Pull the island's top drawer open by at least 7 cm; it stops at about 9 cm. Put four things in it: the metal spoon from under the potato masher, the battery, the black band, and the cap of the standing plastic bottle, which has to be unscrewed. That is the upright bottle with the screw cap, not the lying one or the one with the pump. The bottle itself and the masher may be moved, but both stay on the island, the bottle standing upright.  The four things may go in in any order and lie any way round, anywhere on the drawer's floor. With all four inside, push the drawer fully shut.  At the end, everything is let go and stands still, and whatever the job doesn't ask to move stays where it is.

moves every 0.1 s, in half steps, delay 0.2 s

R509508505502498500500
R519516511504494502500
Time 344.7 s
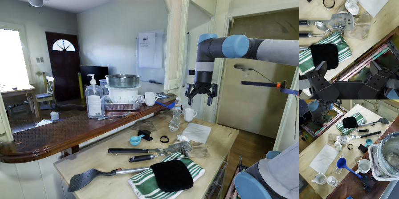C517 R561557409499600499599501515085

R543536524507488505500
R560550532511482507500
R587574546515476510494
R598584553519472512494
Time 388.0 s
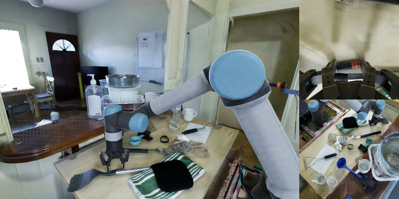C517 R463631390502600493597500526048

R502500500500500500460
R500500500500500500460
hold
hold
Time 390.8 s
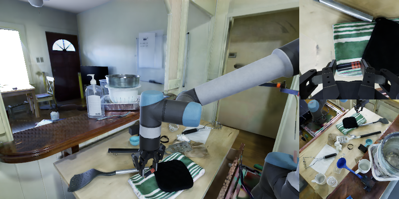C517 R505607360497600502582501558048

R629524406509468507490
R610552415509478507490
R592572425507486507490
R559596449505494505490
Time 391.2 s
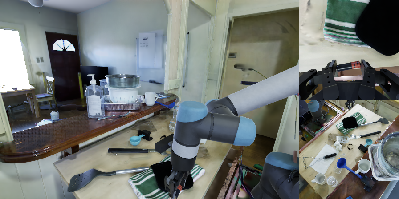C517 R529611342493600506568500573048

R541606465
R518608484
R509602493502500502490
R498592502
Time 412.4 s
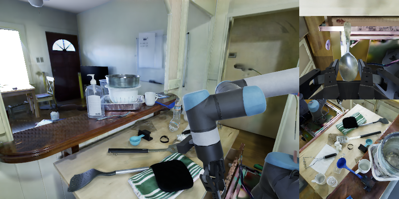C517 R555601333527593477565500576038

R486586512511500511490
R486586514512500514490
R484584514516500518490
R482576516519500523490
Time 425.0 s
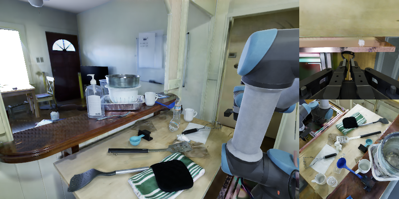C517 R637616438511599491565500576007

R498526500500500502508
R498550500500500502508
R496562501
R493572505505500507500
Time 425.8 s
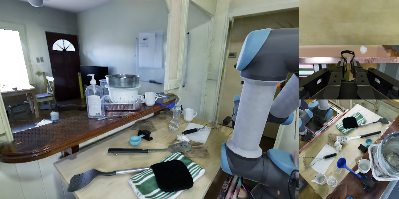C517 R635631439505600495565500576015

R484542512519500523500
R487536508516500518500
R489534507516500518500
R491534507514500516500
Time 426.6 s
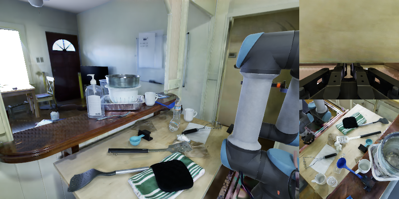C517 R630646443480596517565500576015

R491520505514500516500
R496508501507500509540
R498504500501500504540
R500500498500500500540
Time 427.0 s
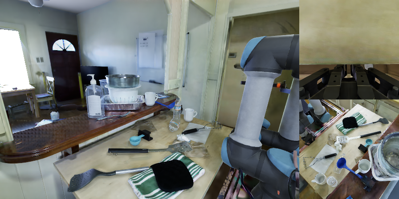C517 R629651444470592526565500576016

R500500500500500500537
R500500500500500500525
R500500502500500500514
hold
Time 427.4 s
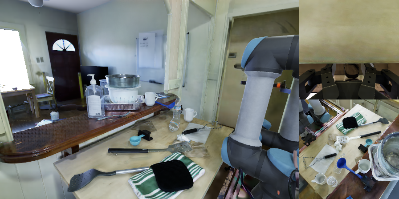C517 R629651444469591526565500576056

hold
hold
hold
hold
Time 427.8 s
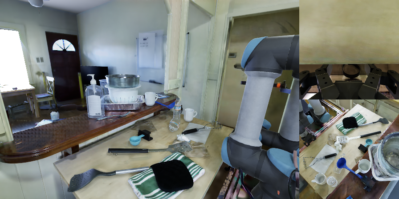C517 R629651444469591526565500576065

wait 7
R504488497
R509476493
R513460490500500498500
R516454488499500496500
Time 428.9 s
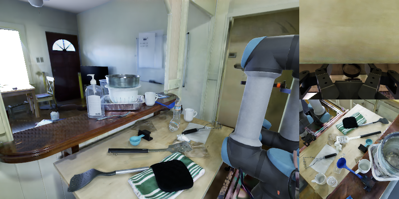C517 R629650444469591526565501576065

R520438484495500493500
R525426481493500491500
R539432483493500489489
R548448486493500489489
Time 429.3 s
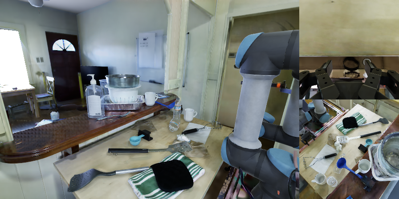C517 R631643442470592525565501576065

R562472492493500491471
R568482493491500491481
R565500494493500491466
R557510493493500493480
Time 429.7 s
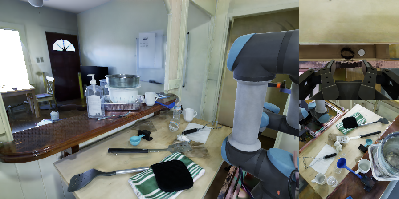C517 R641632439476595520565500576046

R537544497495500495477
R524570499495500495490
R510592499497500496484
R506594499497500496491
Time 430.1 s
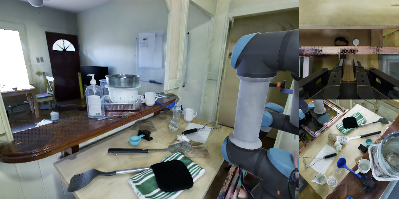C517 R650634438480597517565500576018

R498582500498500498491
R494570501
R490550503500500502500
R490540503501500504500
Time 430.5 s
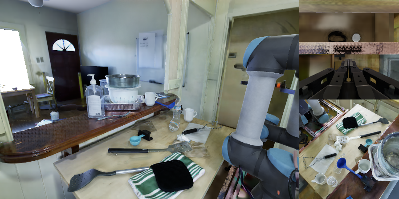C517 R651652439483597515565499576002

R492520501
R496508498
hold
hold
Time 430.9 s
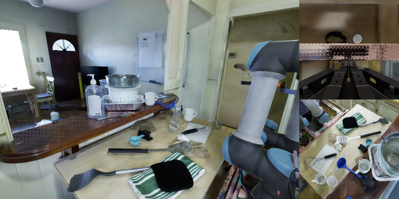C517 R650658440481597516565500576001

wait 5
R496502503
R491502507
R487502510
R486502512
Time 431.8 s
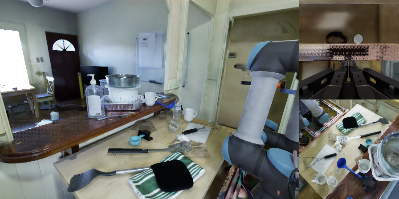C517 R649658440481597516565500576001

R480506518503502504499
R475508523505502507499
R470510526507500509499
R470510526507498509499
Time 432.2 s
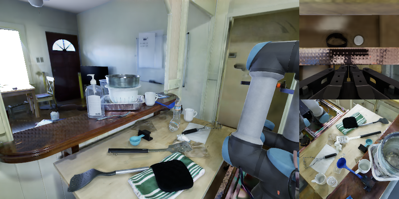C517 R647659442480597517565500576001

R470512526511500511499
R470512528512500514499
R470512528514500516499
R470512526516500518499
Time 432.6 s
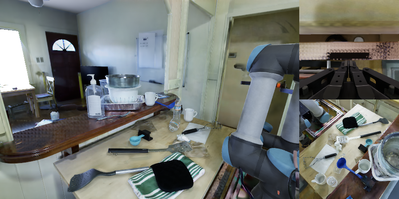C517 R641661446475594522565500576001

R471512524518500520499
R473512523518500520499
R477512519516500520499
R480510516514500518499
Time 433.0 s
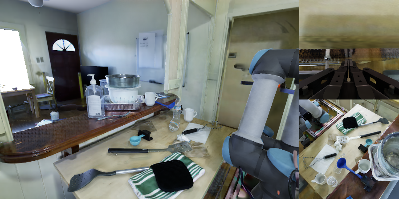C517 R636663451464588531565500576001

R484504512510500513499
R487496510509500509499
R491492509505500505499
R491490507
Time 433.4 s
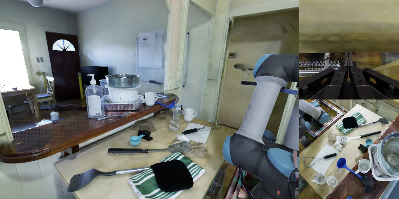C517 R633664454456581538565500576001

R493494505
R496496503
hold
hold
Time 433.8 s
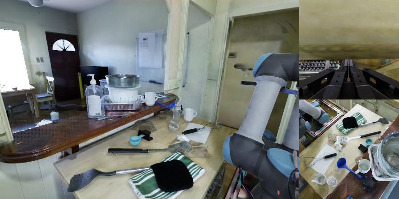C517 R632663455455580539565500576001

hold
R504494497496500498499
R511488491491500491499
R527470479484500482514
R536456472479498475509
R538444471481500477521
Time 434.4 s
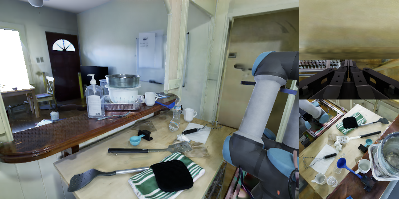C517 R633661453457583536565500576002

R532442474486500484510
R523442479497500494529
R519444480502500500518
R514446484505500505534
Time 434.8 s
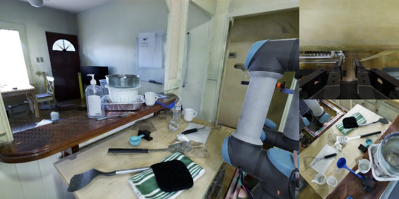C517 R639652448467591527565501576023

R512444483507500509523
R512442485509500509536
R512440485511500509526
R509452489509500507525
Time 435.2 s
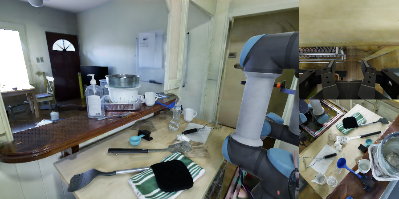C517 R641642445464588530565501576055

R509464491507500507513
R506482497504500502508
R506492499
R504498501
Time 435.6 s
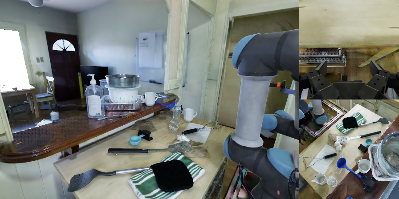C517 R642634443459585534565501576085

hold
hold
hold
hold
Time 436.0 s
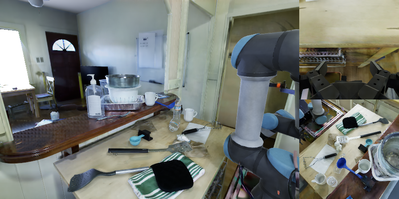C517 R642633443460585535565500576085

hold
hold
hold
hold
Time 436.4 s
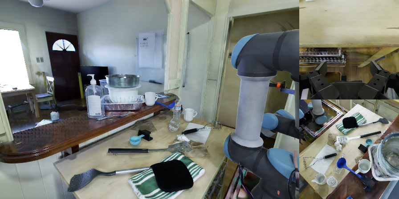C517 R642633443460585535565500576085

hold
hold
hold
hold
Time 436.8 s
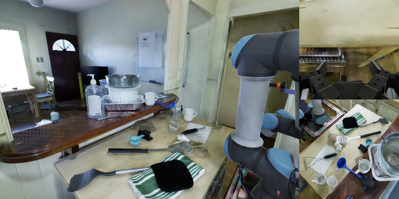C517 R642633443460585535565500576085

hold
hold
hold
hold
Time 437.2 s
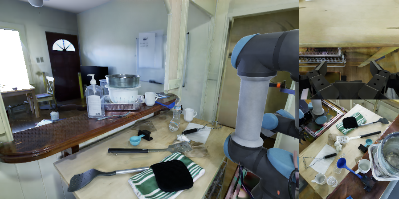C517 R642633443460585535565500576085

done
